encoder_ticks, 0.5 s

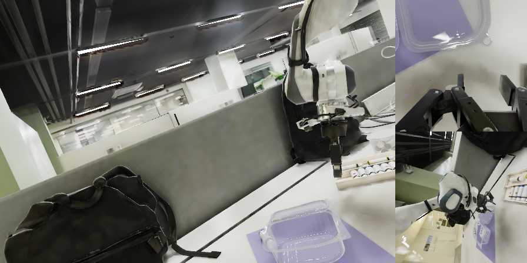R joints 11 34 -26 -117 52 134 95, 566 -85 84, 6 34 -94, 54 -80 -26, 45. Camera 51 592 415, 88 -47 -6, -46 -81 -37
2172,2433,1755,722,2635,3569,3129,45

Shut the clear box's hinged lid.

2138,2372,1795,620,2847,3584,3192,45
